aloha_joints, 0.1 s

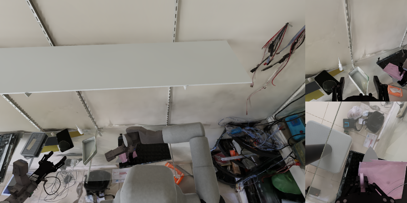R joints 101 2 -107 -89 54 50 46, 308 123 18, -8 18 -98, 93 37 -1, 9. L joints 63 29 -93 -126 -63 35 -59, 259 441 255, 89 -36 -28, -38 -92 0, 70. Camera -56 -5 1047, 62 -4 -78, -6 -100 0
[1.102, 0.499, -1.619, -2.204, -1.094, 0.613, -1.032, 1.00, 1.759, 0.027, -1.876, -1.561, 0.942, 0.866, 0.798, 0.12]

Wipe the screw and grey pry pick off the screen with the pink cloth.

[1.102, 0.499, -1.619, -2.204, -1.094, 0.613, -1.032, 1.00, 1.735, -0.095, -1.847, -1.465, 0.959, 0.898, 0.790, 0.00]
